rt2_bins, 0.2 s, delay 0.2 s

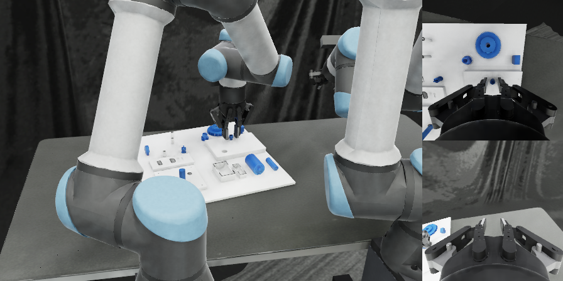R 520 -266 190, 75 -18 -64, -22 -97 1, 34. L 557 2 45, 0 0 -100, 15 -99 0, 26. Camera -603 313 661, 86 -19 -47, -21 -98 0

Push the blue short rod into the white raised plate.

0 128 128 128 128 128 128 153 128 128 135 128 128 128 176
